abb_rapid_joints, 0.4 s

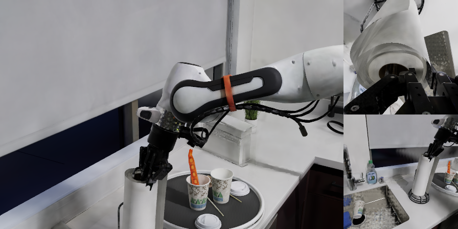R joints 12 -11 4 -122 21 125 -68, 521 211 315, 15 35 -93, -95 30 -4, 17. Camera -192 944 886, 61 -72 -34, -76 -65 0
MoveAbsJ [11.7,-10.9,4.0,-122.4,21.4,124.6,-67.6], vmax, fine, tool0;
g_MoveTo 16.8;

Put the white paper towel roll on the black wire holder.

MoveAbsJ [11.9,-11.3,4.2,-122.4,20.9,124.2,-66.9], vmax, fine, tool0;
g_MoveTo 28.9;
